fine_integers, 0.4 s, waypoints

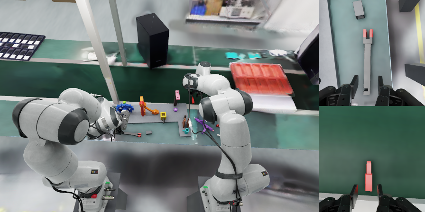R 685 -270 49, 0 0 -100, 6 -100 0, 38. L 351 245 79, -1 -24 -97, -99 10 -1, 39. Camera -132 6 1185, 53 0 -85, 4 -100 2
68451,-27030,4851,31387,943,73,3805,35050,24518,7928,19836,-21990,2474,3859

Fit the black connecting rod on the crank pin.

68423,-26931,4819,31421,954,34,3805,35504,23520,7135,19869,-21534,2638,3898
